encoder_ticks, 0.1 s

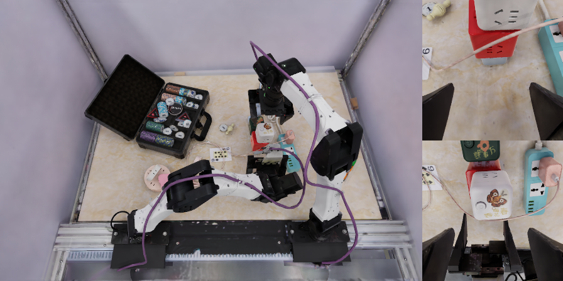R joints 26 112 116 -83 6 23, 344 -148 202, 19 0 -98, 3 -100 0, 88. L joints -77 131 90 -17 -69 -54, 252 -136 72, 95 2 -31, 1 -100 -2, 88. Camera -173 22 982, 49 3 -87, 0 -100 -4
2340,3327,3363,1108,2113,2306,88,1169,3536,3069,1858,1262,1428,88

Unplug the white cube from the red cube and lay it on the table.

2340,3327,3363,1108,2113,2306,88,1165,3540,3074,1855,1235,1422,88
